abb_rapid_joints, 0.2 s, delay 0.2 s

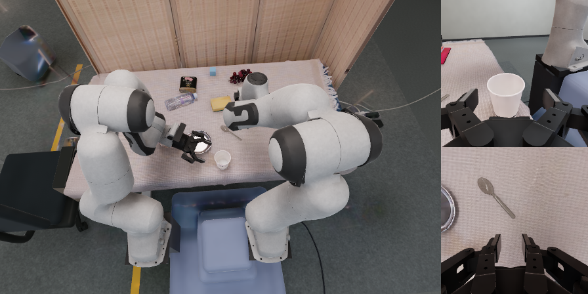R joints 23 -10 -14 -155 -1 149 -44, 409 -172 158, 6 5 -100, 16 -99 -4, 29. L joints -16 19 9 -147 -75 101 120, 302 0 115, -31 -90 -30, -95 32 3, 85. Camera -193 -47 1116, 46 -1 -89, -3 -100 0
T_ROB_R: MoveAbsJ [23.2,-9.8,-13.7,-155.5,-0.6,149.5,-44.1], vmax, fine, tool0;
T_ROB_R: g_MoveTo 29.1;
T_ROB_L: MoveAbsJ [-15.9,19.0,9.2,-146.7,-74.7,101.1,119.6], vmax, fine, tool0;
T_ROB_L: g_MoveTo 84.9;

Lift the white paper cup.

T_ROB_R: MoveAbsJ [25.4,9.4,-11.8,-149.8,13.5,161.8,-91.3], vmax, fine, tool0;
T_ROB_R: g_MoveTo 29.4;
T_ROB_L: MoveAbsJ [-15.7,20.6,8.6,-146.1,-77.3,100.3,122.0], vmax, fine, tool0;
